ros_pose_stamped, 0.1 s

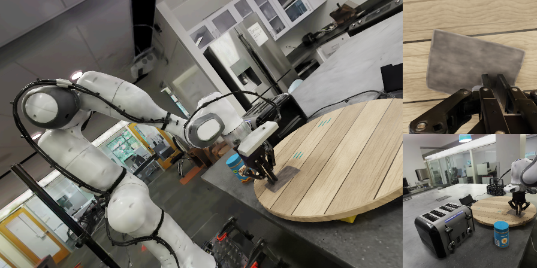R 372 -87 70, -1 -5 -100, -100 1 1, 15. Camera 112 -680 432, 27 95 -15, 72 -30 -62
pose: {position: {x: 0.3724, y: -0.0868, z: 0.0701}, orientation: {x: 0.705, y: -0.709, z: 0.012, w: 0.022}}
gripper: {position: 0.0148}

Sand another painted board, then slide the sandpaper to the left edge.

pose: {position: {x: 0.4046, y: -0.0822, z: 0.0681}, orientation: {x: 0.701, y: -0.712, z: 0.007, w: 0.026}}
gripper: {position: 0.0145}
